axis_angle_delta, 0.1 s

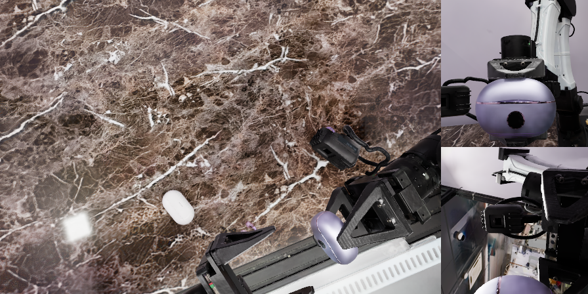R 63 -27 274, -20 95 23, 11 25 -96, 48. L 54 36 256, 14 -96 22, -97 -18 -17, 83. Camera 124 88 753, 17 -7 -98, -38 -93 0

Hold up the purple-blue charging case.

right position: 0.0 0.0 0.0; rotation: -0.29 -0.73 -0.62 0.1; gripper: 4.4
left position: 0.1 -0.5 -0.2; rotation: 0.96 -0.28 0.00 1.4; gripper: 8.3
